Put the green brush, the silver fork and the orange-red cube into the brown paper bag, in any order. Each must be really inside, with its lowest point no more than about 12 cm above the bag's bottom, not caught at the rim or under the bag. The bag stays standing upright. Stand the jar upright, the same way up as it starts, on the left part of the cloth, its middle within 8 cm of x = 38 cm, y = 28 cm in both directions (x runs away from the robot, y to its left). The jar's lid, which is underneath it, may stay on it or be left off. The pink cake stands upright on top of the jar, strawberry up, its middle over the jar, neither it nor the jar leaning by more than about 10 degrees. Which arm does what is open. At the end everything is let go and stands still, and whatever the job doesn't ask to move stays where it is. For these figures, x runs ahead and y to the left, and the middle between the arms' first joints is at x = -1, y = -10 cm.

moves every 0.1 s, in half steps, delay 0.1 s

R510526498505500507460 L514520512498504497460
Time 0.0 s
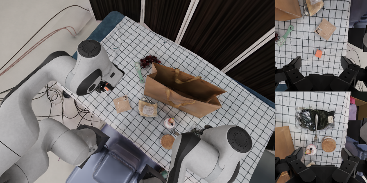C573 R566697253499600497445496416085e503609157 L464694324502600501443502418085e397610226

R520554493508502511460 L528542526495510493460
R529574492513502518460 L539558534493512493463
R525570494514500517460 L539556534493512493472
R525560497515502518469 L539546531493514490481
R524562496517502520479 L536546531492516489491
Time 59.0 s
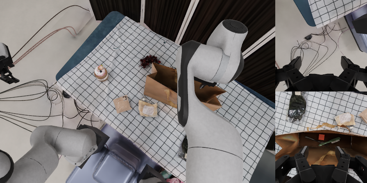C573 R562679317496598483408503538060e530608214 L345694336500600500545500411085e398608231

hold
hold
hold
hold
hold
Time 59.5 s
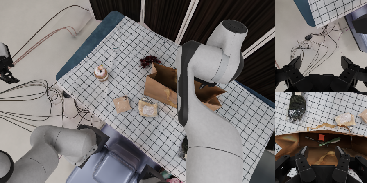C573 R562679317496598483408502538060e530608214 L345694336500600500545500411085e398608231

hold
hold
hold
hold
hold
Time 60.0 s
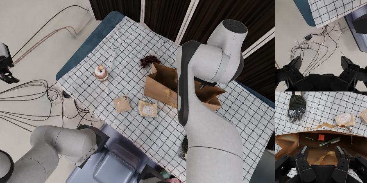C573 R562679317495598483408502538060e530608214 L345694336500600500545500411085e398608231

hold
hold
hold
hold
hold
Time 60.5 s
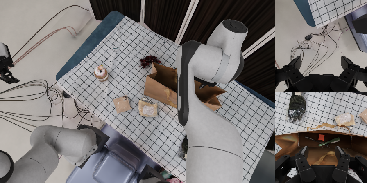C573 R562679317495598483408502538060e530608214 L345694336500600500545500411085e398608231

done
